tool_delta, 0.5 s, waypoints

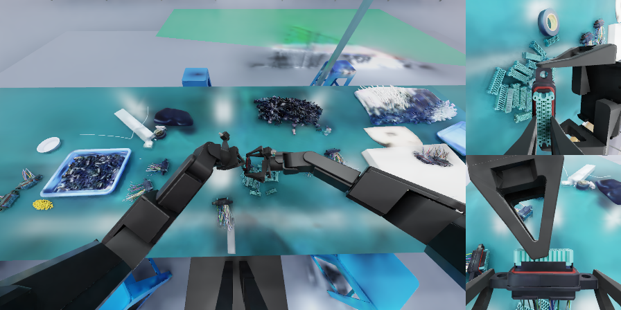R 67 495 240, -94 33 12, 13 0 99, 93. L 38 474 237, 71 69 14, 70 -71 -9, 12. Base. Camera 628, 0 87 50, 100 0 0

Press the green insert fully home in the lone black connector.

R502500501500501500459 L507502490499501500512 B500500500
